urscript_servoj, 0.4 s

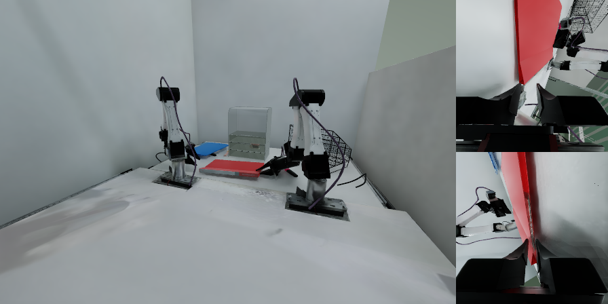R joints 20 114 21 52 -51 58, 193 -54 21, 11 90 -43, -10 -42 -90, 15. L joints 53 103 33 -62 51 51, 131 280 58, 29 -83 -47, 15 -45 88, 33. Camera -700 -224 399, 89 34 -29, 36 -93 0
servoj([0.3521, 1.9977, 0.3664, 0.9007, -0.8893, 1.0049]) # right
rq_move(213) # right
servoj([0.9258, 1.8057, 0.5828, -1.0800, 0.8842, 0.8847]) # left
rq_move(161) # left

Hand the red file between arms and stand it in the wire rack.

servoj([0.3457, 1.9591, 0.3603, 0.9017, -0.9382, 0.9750]) # right
rq_move(255) # right
servoj([0.9278, 1.8110, 0.5816, -1.0932, 0.8865, 0.8872]) # left
